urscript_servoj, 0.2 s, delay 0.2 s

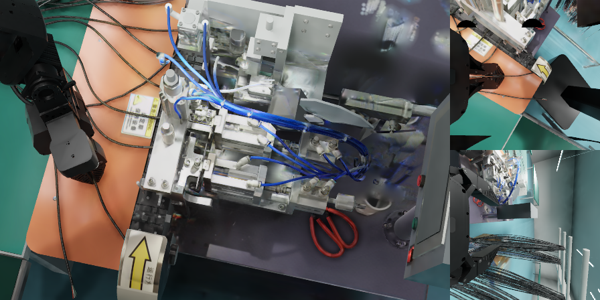R joints 74 -8 -4 -145 -6 -10 3, 271 -235 224, 96 13 -25, 13 -99 0, 108. L joints 80 118 35 -82 4 -30 -42, 324 353 18, -14 -24 -96, -75 65 -5, 3. Camera 164 41 1114, 25 13 -96, 46 -89 0
servoj([1.2970, -0.1395, -0.0777, -2.5371, -0.1100, -0.1797, 0.0514]) # right
rq_move(0) # right
servoj([1.3903, 2.0632, 0.6071, -1.4360, 0.0641, -0.5209, -0.7295]) # left
rq_move(247) # left

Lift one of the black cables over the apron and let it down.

servoj([1.3529, 2.0148, 0.5981, -1.4709, 0.0493, -0.5221, -0.7555]) # left
rq_move(254) # left
